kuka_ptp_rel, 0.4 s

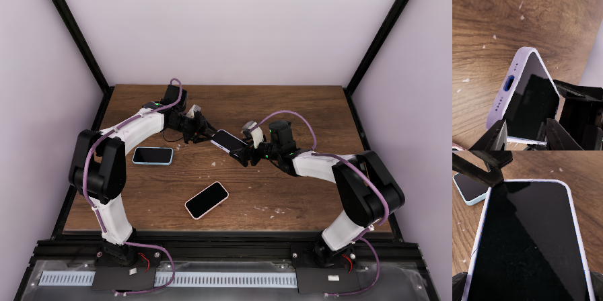R joints 26 94 43 19 -33 -4, 341 -41 110, 41 79 -46, 80 -55 -23, 75. L joints -20 107 79 -32 43 -49, 375 52 141, 13 -76 -64, 23 -60 77, 26. Camera -148 4 845, 54 0 -84, 1 -100 1

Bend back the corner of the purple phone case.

R: PTP_REL {A1 -0.04, A2 -0.06, A3 0.00, A4 -0.24, A5 -0.34, A6 0.04}
R: GRIP(57.7)
L: PTP_REL {A1 0.02, A2 0.13, A3 0.15, A4 -0.13, A5 0.01, A6 0.36}
L: GRIP(25.6)
